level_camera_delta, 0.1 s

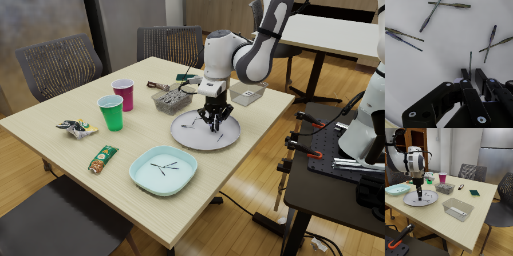R 80 564 803, 0 100 0, 95 0 30, 16. Camera 583, 0 58 82, 100 1 0

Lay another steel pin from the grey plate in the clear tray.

R500501501500500500499
